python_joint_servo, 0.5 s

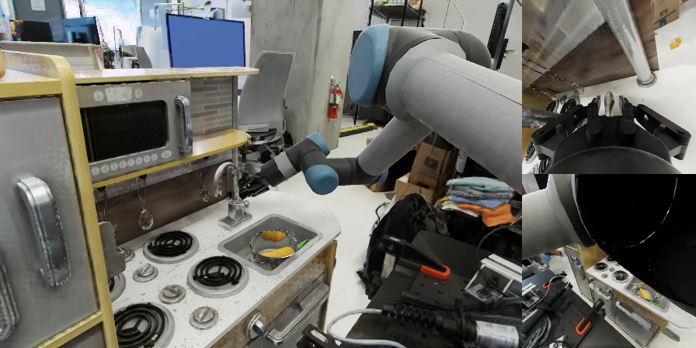R joints -218 -12 57 -150 -37 -28, 855 -249 57, 61 53 -59, 16 -81 -56, 39. Camera 223 390 473, 60 -71 -36, -75 -66 4
arm.servo_j([-3.805, -0.214, 1.002, -2.619, -0.653, -0.480])
arm.gripper.move(0.039)

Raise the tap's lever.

arm.servo_j([-3.803, -0.215, 0.999, -2.615, -0.652, -0.503])
arm.gripper.move(0.023)
